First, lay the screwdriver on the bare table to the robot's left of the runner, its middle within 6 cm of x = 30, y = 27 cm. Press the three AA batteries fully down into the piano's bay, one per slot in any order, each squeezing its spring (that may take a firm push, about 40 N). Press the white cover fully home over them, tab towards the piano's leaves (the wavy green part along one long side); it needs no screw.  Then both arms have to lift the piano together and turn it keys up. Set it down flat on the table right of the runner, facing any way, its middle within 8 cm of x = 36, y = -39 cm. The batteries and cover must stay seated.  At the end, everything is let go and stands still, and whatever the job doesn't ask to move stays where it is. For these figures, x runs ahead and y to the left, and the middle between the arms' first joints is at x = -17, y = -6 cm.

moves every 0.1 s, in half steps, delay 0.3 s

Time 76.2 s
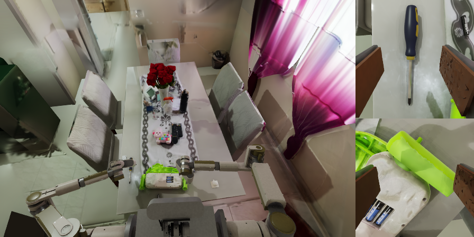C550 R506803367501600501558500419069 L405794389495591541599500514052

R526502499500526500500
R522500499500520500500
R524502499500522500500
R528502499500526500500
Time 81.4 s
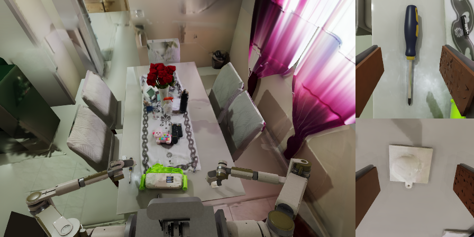C550 R560813364500600499403500477069 L405794389495591541599500514052

R506502500500506500500
R506502500
R504502498500504500500
R504500498500506500500
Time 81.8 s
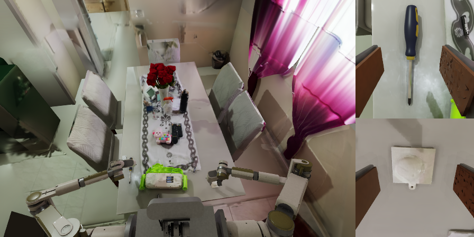C550 R561814364500600499402500481069 L405794389495591541599500514052

R504500500
R504502500500502500500
hold
hold
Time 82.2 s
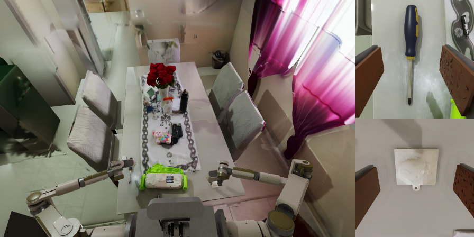C550 R563814364500600499401500484069 L405794389495591541599500514052

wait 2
R498518502
R496552506500502500500
R498560504
R498530498
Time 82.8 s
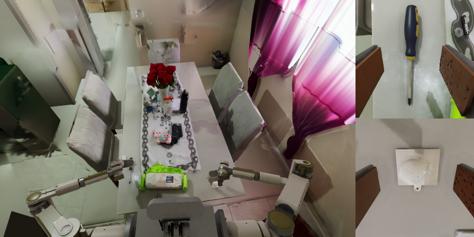C550 R563815364500600500401500485069 L405794389495591541599500514052

R498506498
hold
hold
hold
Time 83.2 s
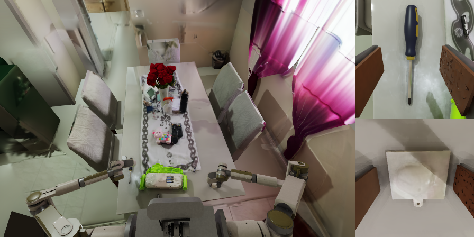C550 R563823365500600499401500486069 L405794389495591541599500514052

R500500502
R500502502
R498504502
R498504502
R500504500
hold
R500504500
R500504502
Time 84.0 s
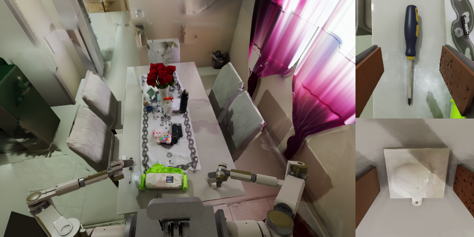C550 R562824365500600499401500486069 L405794389495591541599500514052

R500504502
R500500500
R500500500
R502500502
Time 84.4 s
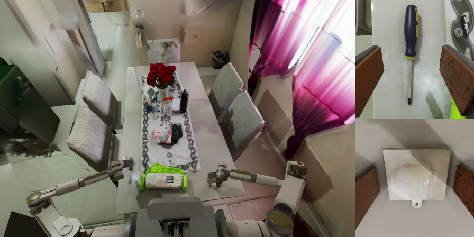C550 R562824365500600499401500485069 L405794389495591541599500514052

R502498500
R502496500
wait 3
R500500500500500500476
R500500500500500500476
R500500500500500500492
R500500500500500500493
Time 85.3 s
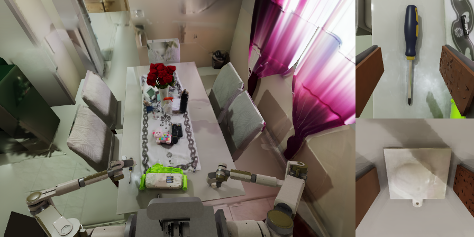C550 R562824365500600500401500485061 L405794389495591541599500514052

R500500500500500500493
hold
R500480500
R500460500
R500460502
R500466502
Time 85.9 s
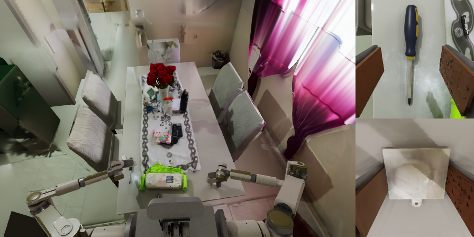C550 R562823365500600500401500485053 L405794389495591541599500514052

R500468502
R500468502
R500468502
R500468502
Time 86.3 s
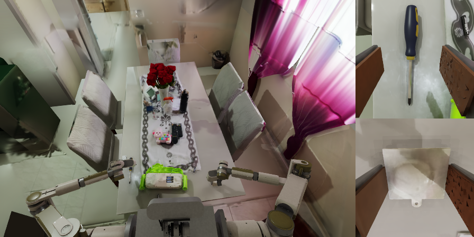C550 R562816366500600500401500485053 L405794389495591541599500514052

R500482502
R500496502
hold
hold
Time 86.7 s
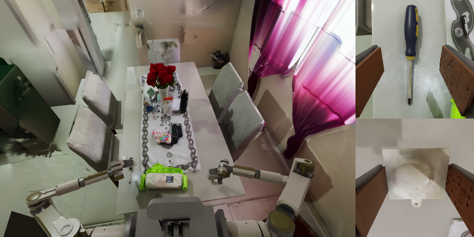C550 R562809366500600500401500485053 L405794389495591541599500514052

R492500502
R471500513
R443500525500504502490
R414498534500506502490
R390494535500506500490
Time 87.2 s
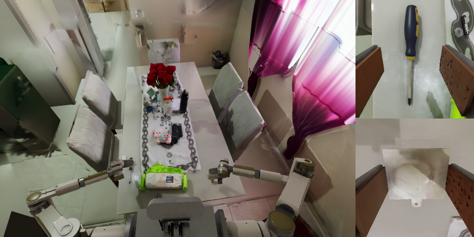C550 R561809366500600500401500485053 L405794389495591541599500514052

R368486532500506502490
R349480527500506502490
R341476517500506500490
R336470502500504500490
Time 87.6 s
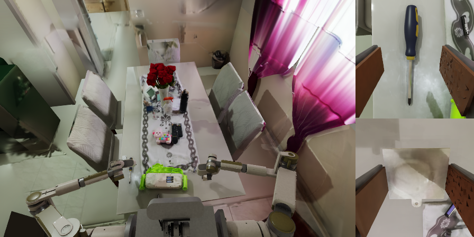C550 R542808373500600500400500491053 L405794389495591541599500514052

R340464489500504500490
R355464481502506500490
R367466472
R393470469500502500490
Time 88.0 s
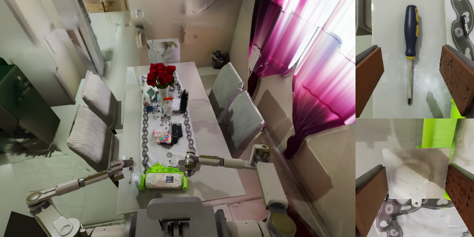C550 R509803376500600499400500497053 L405794389495591541599500514052

R421476472
R455486482
R480494491
R496498500
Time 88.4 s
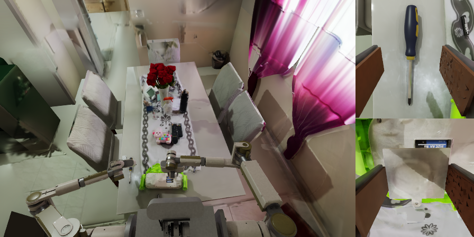C550 R484796371500600500400500500053 L405794389495591541599500514052

hold
hold
hold
R498530502
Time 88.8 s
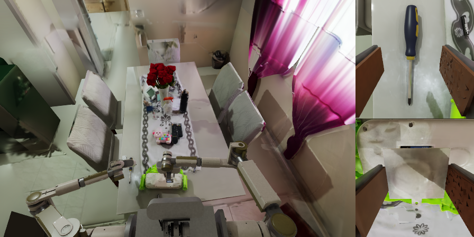C550 R480795369500600500400500500053 L405794389495591541599500514052

R498586504
R500598498
R502552492
R500512496
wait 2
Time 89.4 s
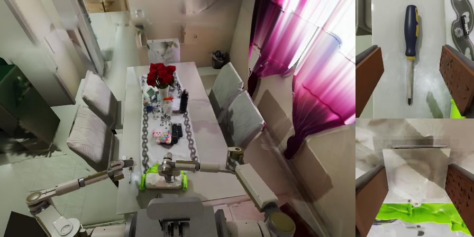C550 R481808370500600499400500501053 L405794389495591541599500514052

hold
R498504500
R496510502
R496506500
R498504498
R500504500
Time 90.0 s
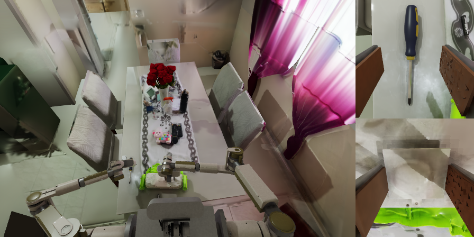C550 R480810369500600499400500500053 L405794389495591541599500514052

R500504500
R500504500
hold
R500504500
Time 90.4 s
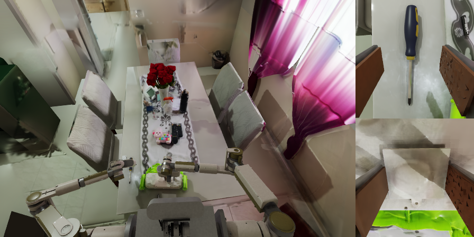C550 R480811369500600499400500500053 L405794389495591541599500514052

R500502500500500500514
R500500500500500500508
hold
hold
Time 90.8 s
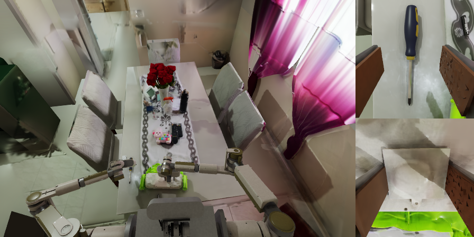C550 R480812369500600499400500500057 L405794389495591541599500514052

hold
hold
hold
R500496498
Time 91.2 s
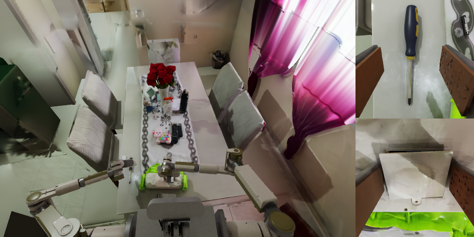C550 R480812369500600499400500500062 L405794389495591541599500514053

R500492498
R500480500
R500470502
R500480502
R500494502
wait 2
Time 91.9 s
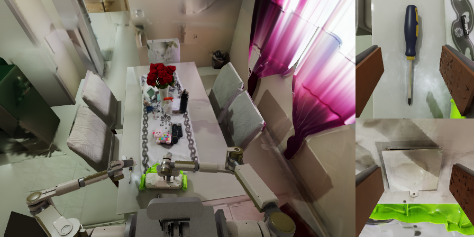C550 R479808370500600500400500500062 L405794389495591541599500514053

R504500498500500500460
R506498494500502500460
R504506498500502500460
R500514500500500500474
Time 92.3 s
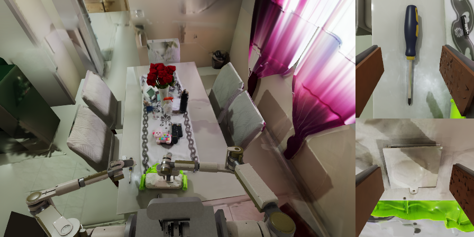C550 R479807370500600500400500500051 L405794389495591541599500514052

R500512500500500500495
R500510498
R500508500
R500506500
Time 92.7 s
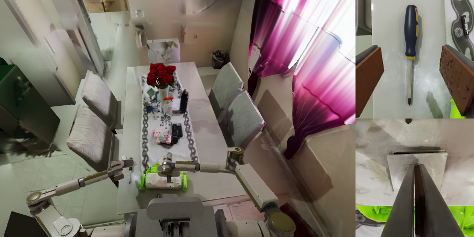C550 R480808369500600499400500501000 L405794389495591541599500514052

R500504500
R500504500
R500504500
R500504500
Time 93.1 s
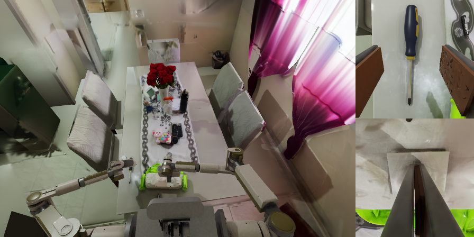C550 R480810369500600499400500501000 L405794389495591541599500514052

R500504500
R500504500
R500490500
R500476500
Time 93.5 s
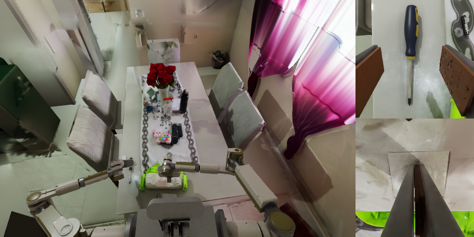C550 R480811369500600499400500501000 L405794389495591541599500514052

R502470502500500500540
R500466500500500500540
R500466502502500500529
R500466502502500500507
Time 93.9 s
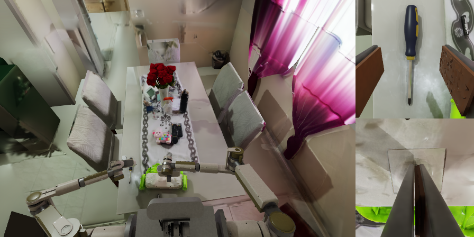C550 R480809369500600500400500501000 L405794389495591541599500514052

R500482502
R500496502
hold
hold
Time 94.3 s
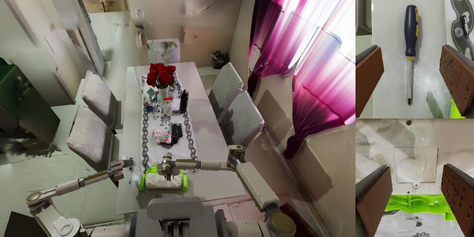C550 R480801369500600501400500501046 L405794389495591541599500514052

R508504498494500498500
R533514487484500493500
R561522475470500491500
R578524464458500492500
R582516458452502494500
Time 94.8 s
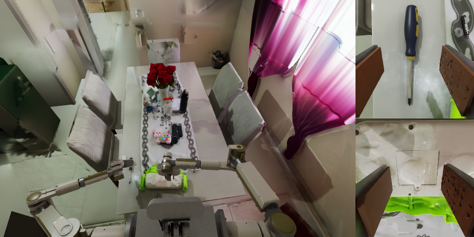C550 R482802368501600497400501500046 L405794389495591541599500514052

R576504453448504500500
R564492457450504506500
R550482464456504508500
R535480474466504508500
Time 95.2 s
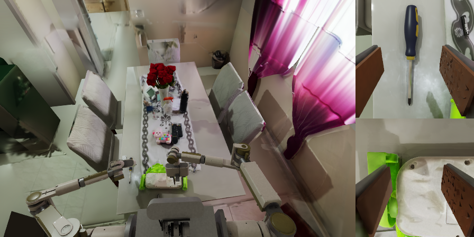C550 R496806360507595469400507499046 L405794389495591541599500514052

R519486487482504507500
R506496496494502502500
hold
hold
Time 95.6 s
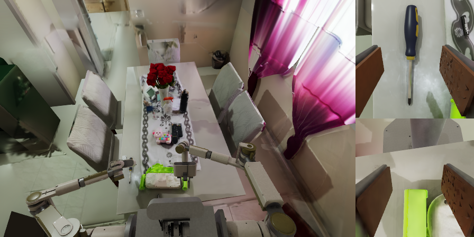C550 R507802352501579439400501500046 L405794389495591541599500514052

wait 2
L506500490492502500500
L515502481484502497500
L513500487488502497500
L513500487486502499500
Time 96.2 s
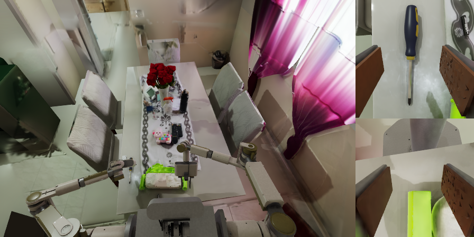C550 R508802352500578437400500501046 L404795388495592539599500514053

L515502481482502499500
L519502479480502499500
L515500487486502499500
L515500489488502499500
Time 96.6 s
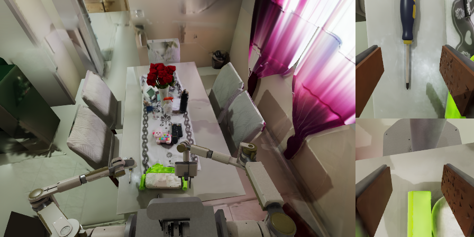C550 R508802352500578437400500501046 L407796384496596528599500512052

L515502481482502499500
L519502479480502497500
L515502487488502499500
L515502485488502499500
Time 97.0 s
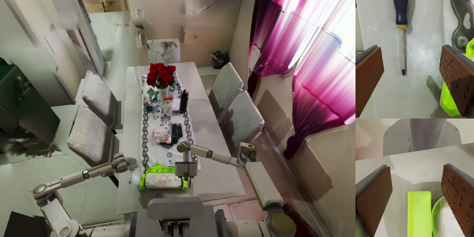C550 R508802352500578437400500501046 L410796380497599516599501511053

L517504479482502499500
L517502479480502499500
L513500487486502497500
L513502487486502497500
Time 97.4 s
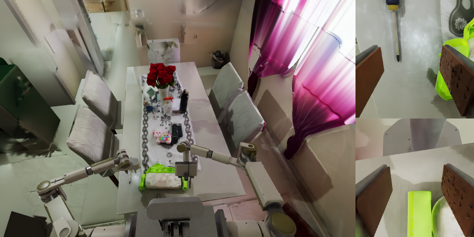C550 R508802352500578437400500501046 L413797375498600503600502510053

L517504481482502499500
L519504479482502499500
L513504485488502499500
L513504485486502499500
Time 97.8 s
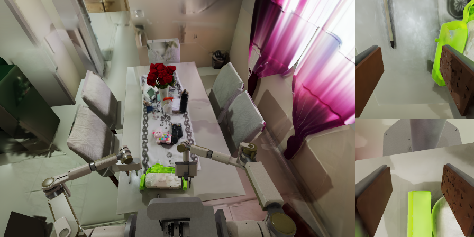C550 R508802352500578437400500501046 L416798371499600491600502508053

L517504481482502499500
L519504479482502499500
L513504485486502499500
L515504485486502497500
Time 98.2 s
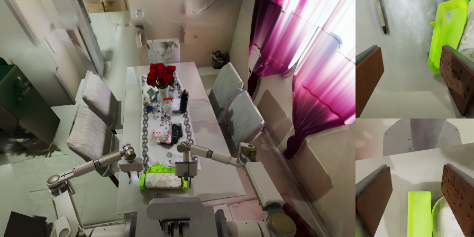C550 R508802352500578437400500501046 L419798368499598480600502507053

L517504481482502497500
L515506481482502499500
L515506485486502499500
L513504487488502499500
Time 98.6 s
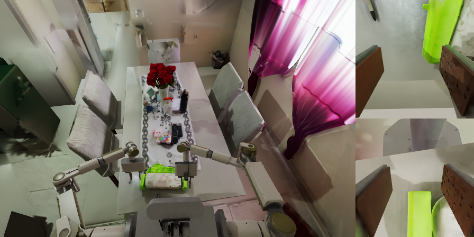C550 R508802352500578437400500501046 L423799364500594467600501505053

L511504486488502499500
L511504486488502499500
L511502488490502500500
L511502488492500500500
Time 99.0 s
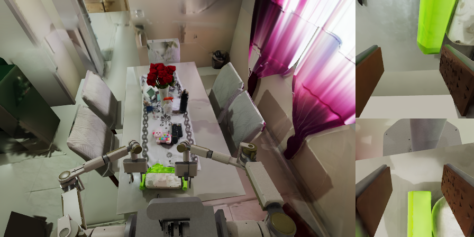C550 R508802352500578437400500501046 L425800360500590457600501503053

L508504490492500500500
L506504492492502500500
L506502494494502500500
L506502494494500500500
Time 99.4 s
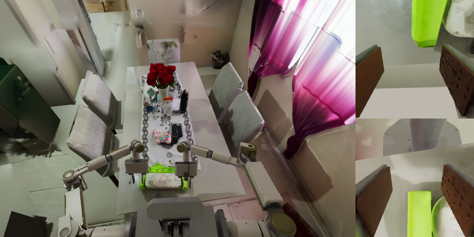C550 R508802352500578437400500501046 L427800358500587450600501502053

L504502494
L504502494496500500500
L504502494494500500500
L504502494494502498500
